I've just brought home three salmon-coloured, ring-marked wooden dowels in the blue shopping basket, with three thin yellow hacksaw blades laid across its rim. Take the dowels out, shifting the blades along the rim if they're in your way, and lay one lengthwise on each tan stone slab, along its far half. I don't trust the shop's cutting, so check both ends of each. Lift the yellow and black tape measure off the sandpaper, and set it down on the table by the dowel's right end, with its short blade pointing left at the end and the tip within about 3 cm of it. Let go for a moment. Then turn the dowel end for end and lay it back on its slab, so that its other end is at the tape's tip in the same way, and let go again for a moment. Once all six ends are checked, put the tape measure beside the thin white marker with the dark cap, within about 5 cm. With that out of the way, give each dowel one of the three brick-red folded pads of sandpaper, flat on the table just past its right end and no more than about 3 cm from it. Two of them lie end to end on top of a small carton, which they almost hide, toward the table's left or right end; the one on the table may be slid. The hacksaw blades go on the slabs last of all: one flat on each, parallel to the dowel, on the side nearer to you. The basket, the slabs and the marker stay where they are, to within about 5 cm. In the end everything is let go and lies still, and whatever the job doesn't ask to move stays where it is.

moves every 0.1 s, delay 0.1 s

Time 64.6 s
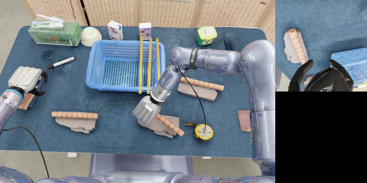C563 R515685319556582511446547430021e565583307 L405664340543589512510482598031e385572266

R493506500500470498490
R494509500500473498490
R496520499500482499490
R497528498500490499490
R500521499500496499490
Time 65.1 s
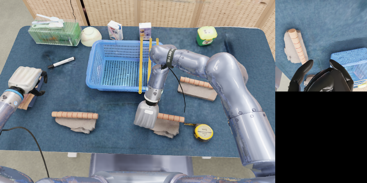C563 R512691320546581535481548414021e551593308 L405664340543589512510482598031e385572266

R501511499
R501504500
R501502500
hold
hold
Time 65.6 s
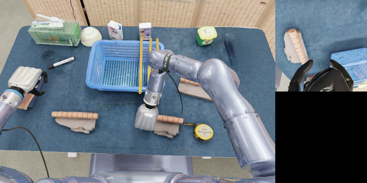C563 R512695319546581536483548414021e549597307 L405664340543589512510482598031e385572266

hold
hold
R500499500500500500519
R500498499500500500519
R500499499500500500511
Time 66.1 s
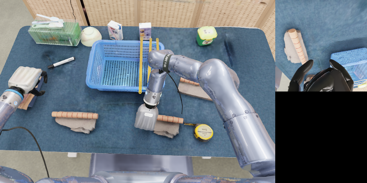C563 R512695319546581536484548414024e549597307 L405664340543589512510482598032e385572266

R499499502501500500505
R499499502
hold
hold
hold
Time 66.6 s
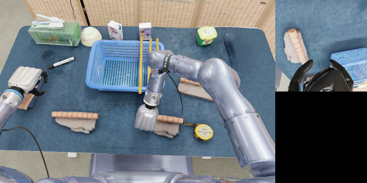C563 R512695319546581536484548414029e550596307 L405664340543589512510482598032e385572266

hold
R499490495
R499480489
R508479489498507501506
R518483490495515502506
R533491492492524504524
R542495492491531505523
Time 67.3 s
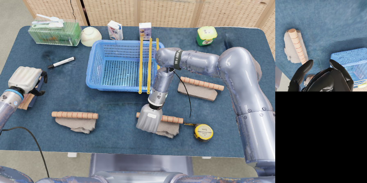C563 R517687314549583526471544415036e561588307 L405664340543589512510482598032e385572266

R546498493491533506530
R544498493492532507521
R543498492493531508527
R542497492493531508520
R542498492494531508517
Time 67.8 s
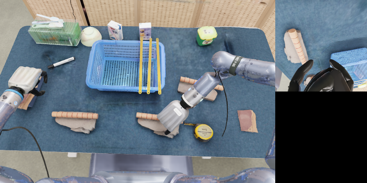C563 R538686309542590488426526438079e592587298 L405664340543589512510482598032e385572266

R541499493495531509510
R540500492496531509507e549509449
R539502491497530509500e542511446
R536503492498527509500
R533504492498525508500
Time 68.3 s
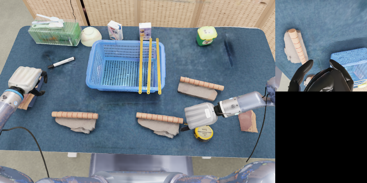C563 R557686305515593467402510482089e615590276 L405664340543589512510482598032e385572266

R526503493499521507500
R521502494500518506500
R511501497500510503500
R504500499500503501500
hold
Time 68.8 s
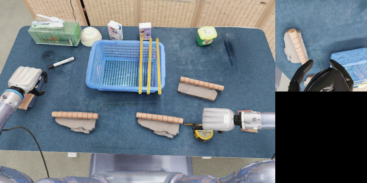C563 R568687303498594465400501510089e622593261 L405664340543589512510482598032e385572266

hold
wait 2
R500506500
R500513499
R499517498
R500517498
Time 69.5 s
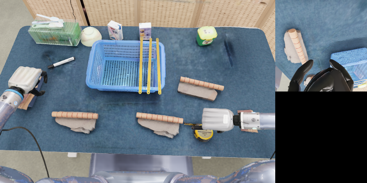C563 R568690303498594466401501510090e622596261 L405664340543589512510482598032e385572266

R500515498
R499513498
R499511498
R499509499
R499505499499500500460
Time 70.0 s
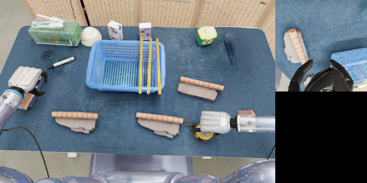C563 R568696303497594466401501510090e621601262 L405664340543589512510482598032e385572266

R499502499499499500460
R499501499500499500477
R499501499500500500482
R499501499500500500482
R499501499500500500482
